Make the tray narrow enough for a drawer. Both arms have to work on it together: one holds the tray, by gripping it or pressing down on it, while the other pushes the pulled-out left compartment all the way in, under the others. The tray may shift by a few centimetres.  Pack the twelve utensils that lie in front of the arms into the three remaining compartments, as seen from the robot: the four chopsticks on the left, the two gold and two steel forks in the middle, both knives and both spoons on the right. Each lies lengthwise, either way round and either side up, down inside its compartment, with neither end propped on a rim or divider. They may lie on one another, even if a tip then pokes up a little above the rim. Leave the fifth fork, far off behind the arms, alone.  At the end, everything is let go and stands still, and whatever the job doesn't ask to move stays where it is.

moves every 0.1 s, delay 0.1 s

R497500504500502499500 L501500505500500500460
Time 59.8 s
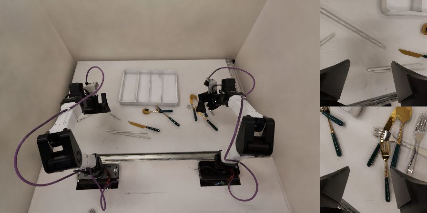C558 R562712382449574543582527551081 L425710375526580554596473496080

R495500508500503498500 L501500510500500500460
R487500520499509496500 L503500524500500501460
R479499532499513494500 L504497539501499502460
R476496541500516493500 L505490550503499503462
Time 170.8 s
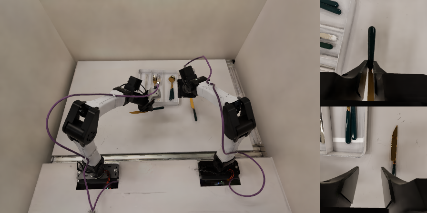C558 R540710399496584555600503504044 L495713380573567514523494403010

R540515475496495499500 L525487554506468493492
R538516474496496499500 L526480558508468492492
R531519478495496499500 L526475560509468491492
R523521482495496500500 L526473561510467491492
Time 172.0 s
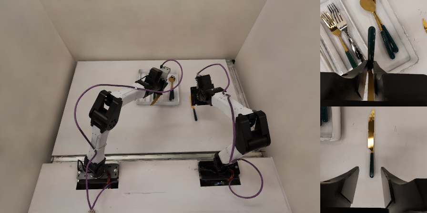C558 R556713390495583556600500508044 L508716416541566563586494449010

R503529494494500501500 L515482546506466494492
R503530494493500500500 L513483545505466494492
R504532493493500500500 L509492538505469495492
R504534493493500500500 L506499531504473495492
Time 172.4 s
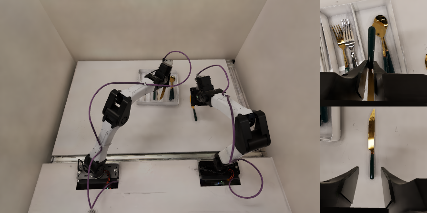C558 R556714391494582557600501509044 L514714431521564574597493478010

R504542492493500500500 L501511518504481497492
R504547492492500500500 L499514511504487497492
R504549493492500500500 L500511507505492497492
R503545493493500500500 L503506508507494496492
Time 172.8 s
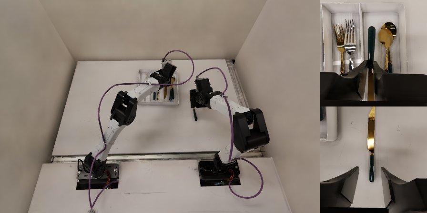C558 R556719391494582557600501509044 L514720435509565575600494493010

R503539494494500501500 L506504510508495495492
R503532494495500501500 L508499511509496495492
R503531494495500501500 L509497512509496495492
R504531493494500501500 L509496512509496495492
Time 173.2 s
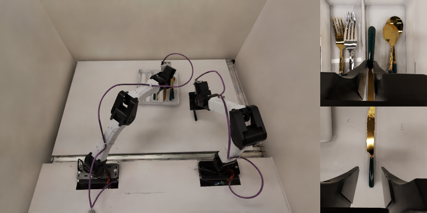C558 R556725391495582556600501509044 L512726434507567574600495496010

R504533491493500500500 L509497511509497495492
R504534490493500500500 L508498510508497495492
R505534489493500500500 L508499509508497495492
R505531489493500500500 L508496510508497495492
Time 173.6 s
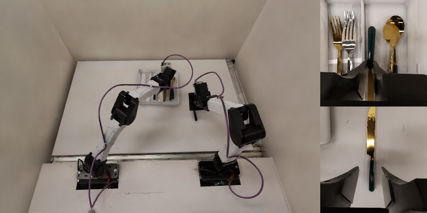C558 R556728391494582557600501509044 L513728435507566575600494496010

R505528490493500500500 L507494510508497496492
R505525490493500500500 L507493510508497496492
R505524489492500500500 L506492509507497496492
R505525488492500500500 L506492509507497496492
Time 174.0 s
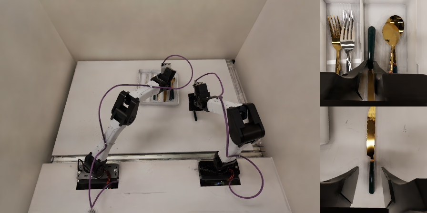C558 R556729392494582558600501509044 L513729435507566575600494496010

R505525488492500500500 L506492509507497496492
R505522488493500500500 L506492509507497496492
R503514491495499500500 L506493507506498497492
R500504497 L506494506505499497492
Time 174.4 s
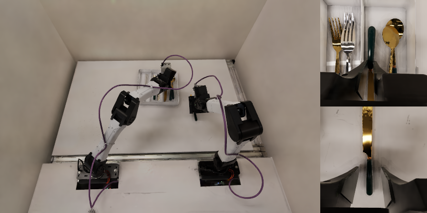C558 R557735389495585552600501508044 L513728436506563577600493498010

L504495504503499498492
L502497502
hold
hold
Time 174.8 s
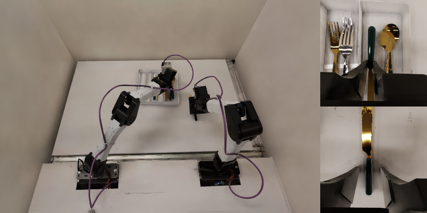C558 R557735389495585552600501509044 L514727437506560580600491499010

hold
R500499501500501500460 L500499500500501500514
R500500501500500500460 L500498500500501500508
R500500501500500500468 L500492500500501500507
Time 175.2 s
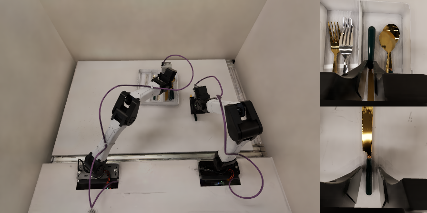C558 R557735389494585552600501509022 L514727437506560580600491499015

R500500501500501500490 L499486500
R500500501500501500490 L499471500
R500500501500500500490 L499456500
L500455500
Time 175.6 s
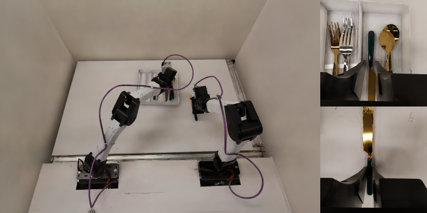C558 R557735389494585552600501509011 L515725437506560580600491499018

R500496501 L499460499
R500492501 L496470495
R500477501 L494478494497501502500
R500462501 L494481495
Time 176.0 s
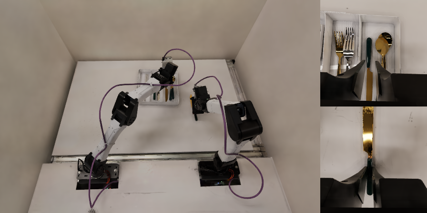C558 R557735388494586551600501509011 L515717438507559580600490499018

R500460501 L495483496
R499451502 L489484494498501501513
R499448500 L483483492498501500513
R499451498 L479483490498501500510
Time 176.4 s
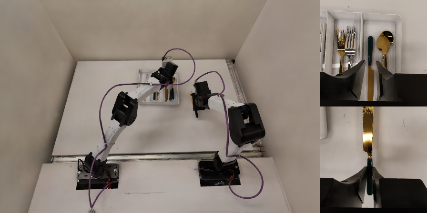C558 R557726390494586551600501509011 L514718437506561579600492499025

R493450502500501500490 L472479488497501500500
R488451506500502500490 L470470490499502497500
R487460505 L472467494500501496500
R480472511499503500490 L466469493499502497500
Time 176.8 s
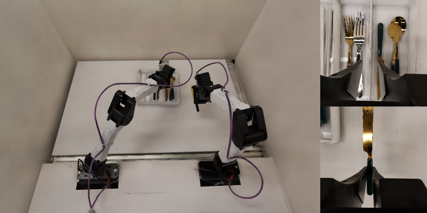C558 R555712394494585553600502509011 L508720431503567574600496500030

R474488514497504499490 L464472492499502497500
R469496519496505498490 L460479485497503499500
R466497523498505499490 L457479483496503499500
R467493525500506499490 L458477485497504499500
